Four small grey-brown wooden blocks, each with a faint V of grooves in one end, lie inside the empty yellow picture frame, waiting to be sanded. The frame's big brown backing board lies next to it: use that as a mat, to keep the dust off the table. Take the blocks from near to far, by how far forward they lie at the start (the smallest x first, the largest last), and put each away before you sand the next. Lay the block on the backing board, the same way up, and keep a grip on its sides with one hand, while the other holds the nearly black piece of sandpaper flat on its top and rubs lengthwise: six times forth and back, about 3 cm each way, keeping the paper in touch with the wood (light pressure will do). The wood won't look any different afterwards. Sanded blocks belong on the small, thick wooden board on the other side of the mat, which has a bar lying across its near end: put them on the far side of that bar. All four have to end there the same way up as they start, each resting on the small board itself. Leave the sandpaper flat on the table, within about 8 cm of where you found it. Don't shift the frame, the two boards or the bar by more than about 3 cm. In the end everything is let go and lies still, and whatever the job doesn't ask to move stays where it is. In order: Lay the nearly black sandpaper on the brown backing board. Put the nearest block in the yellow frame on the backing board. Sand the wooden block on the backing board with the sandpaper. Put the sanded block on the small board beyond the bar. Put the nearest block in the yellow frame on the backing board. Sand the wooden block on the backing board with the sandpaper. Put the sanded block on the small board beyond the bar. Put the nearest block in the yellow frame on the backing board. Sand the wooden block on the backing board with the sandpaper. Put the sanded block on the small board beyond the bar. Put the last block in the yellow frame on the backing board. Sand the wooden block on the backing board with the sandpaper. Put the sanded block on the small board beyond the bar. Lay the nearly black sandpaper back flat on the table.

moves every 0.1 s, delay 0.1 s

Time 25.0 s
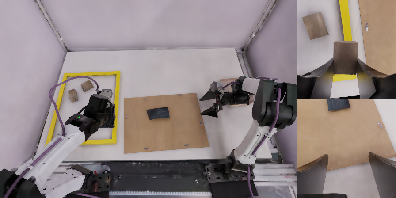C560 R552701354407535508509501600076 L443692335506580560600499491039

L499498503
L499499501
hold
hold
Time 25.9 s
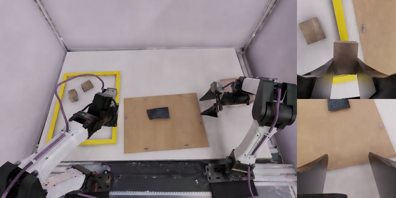C560 R552701354407535508509501600076 L449692337509581558598503481039

L584496517503538495490
L584496516503539495490
L584496516503539495490
L584496514502540495490
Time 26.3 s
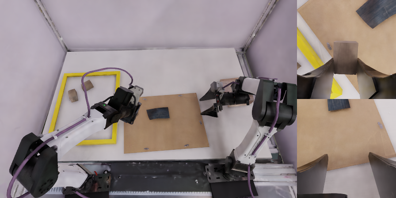C560 R552701354407535508509501600076 L472694342530581550585502447039

L581498510500540496490
L579500506499540497490
L577503503498539497490
L575507499497539498490
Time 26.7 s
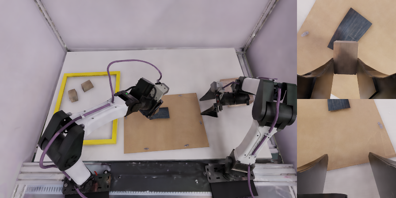C560 R552701354407535508509501600076 L499694349548580535557502418039

L572514499496540498490
L570520498496542498490
L561524499497537498490
L554526499498532497490
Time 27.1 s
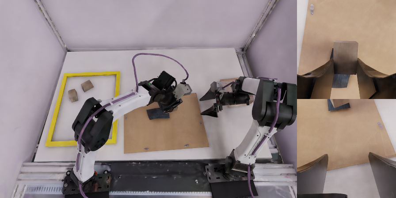C560 R552701354407535508509501600076 L519698354557580519529502404039

L536524496498521497490
L523520495498512496490
L508521489496506498490
L502522487494504499490
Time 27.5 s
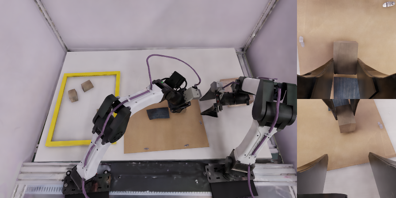C560 R552701354407535508509501600076 L529707356558581509511503401039

L502519487495504498520
L501518486494504499520
L501514487495503498520
L503509489495503498500
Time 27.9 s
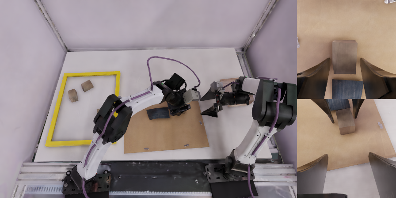C560 R552701354407535508509501600076 L529710356558581508511502401057

L503508489496503497500
L503507489495503497500
L503507490496503498500
L502503493497502499500
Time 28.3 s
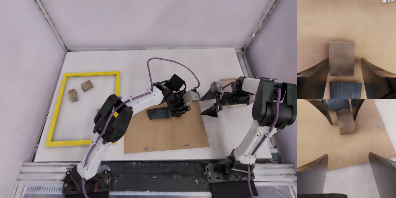C560 R552701354407535508509501600076 L529711354559581505509500400058

L502501497
L504483504502501487500
L506464511506501475500
L495453511508501466500
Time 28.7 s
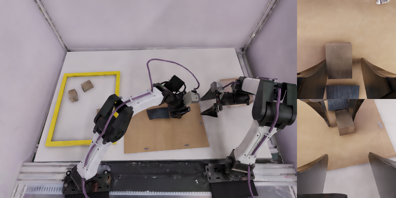C560 R552701354407535508509501600076 L530712352565576502506498400058

L486442511509501461500
L479442514510499460512
L478442515511499460512
L480451513511500463517
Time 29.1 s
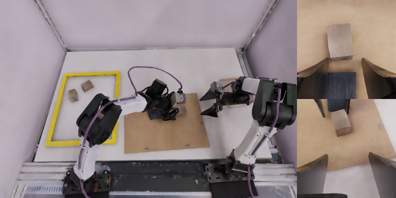C560 R552701354407535508509501600076 L522709351582558503506497400065

L480459510510501466509
L480474508507499474513
L478486506503497481508
L486485508503497487505
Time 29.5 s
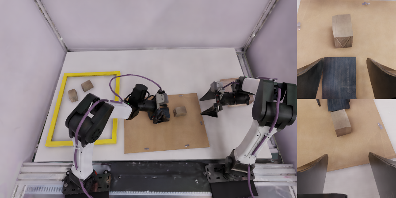C560 R552701354407535508509501600076 L513707350594535506507497400082

L494485508503498491500
L499485509503499494500
L500490507502498497500
L498494507
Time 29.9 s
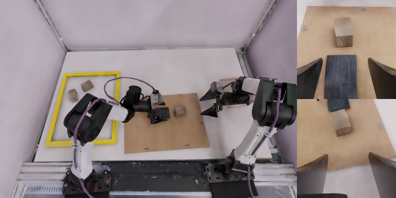C560 R552701354407535508509501600076 L511704351596526506507499400085

L497496507
L497497506
L497497506
L498498505
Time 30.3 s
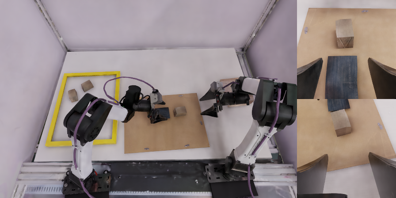C560 R552701354407535508509501600076 L511703351596526507508499400085

L499498503
L500498503
L500498503
L500498502
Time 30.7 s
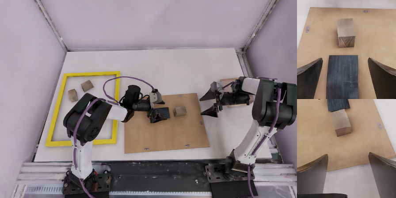C560 R552701354407535508509501600076 L510704352596526508509499400085

L500498502
L500498501
L500498501
L500497500
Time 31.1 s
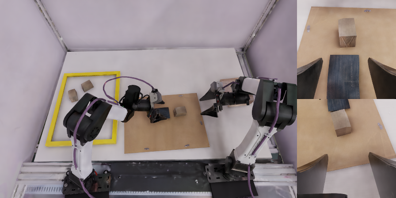C560 R552701354407535508509501600076 L510704352596526509509499400085

L501498500
L500498500
L500497500
L500498500
L500498500
L500498500
L500498500
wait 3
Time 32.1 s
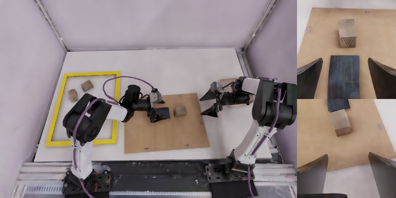C560 R552701354407535508509501600076 L510703352596526509509499400085

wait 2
R491508501500496496500 L502505501500502499500
R483515501501492492500 L504510502501502499500
R472521501501487489500 L504514502
R466524499501484488500 L505518502501502499500
R468523500501485488500 L504521501
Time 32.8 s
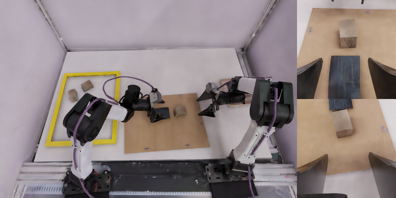C560 R547704354408539501501500600076 L510704353596525509510500400085

R480516504502491491500 L504517501
R485510508503495493500 L504517500
R486506511504497495500 L503517500500502499500
R484506510504497497500 L503520499
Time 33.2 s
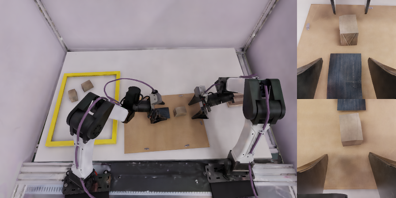C560 R540709352411545491491501600076 L511707353596525509510500400085

R485505508503497497500 L502520498
R488505506502498498492 L502515498
R491505503502498498492 L502511498
R491505501501498498494 L502510498
